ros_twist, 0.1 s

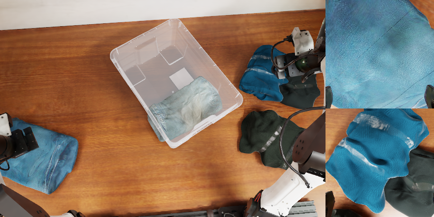R 426 -410 154, 35 4 -94, 9 -100 0, 95. L 245 432 103, 15 7 -99, 39 -92 -1, 93. Camera 39 20 903, 35 -3 -94, -8 -100 0

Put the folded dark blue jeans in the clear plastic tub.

right_twist: {linear: {x: 0.000, y: 0.000, z: 0.000}, angular: {x: 0.00, y: 0.00, z: 0.00}}
right_gripper: {position: 0.095}
left_twist: {linear: {x: 0.009, y: 0.007, z: -0.102}, angular: {x: 0.00, y: 0.00, z: 0.00}}
left_gripper: {position: 0.093}
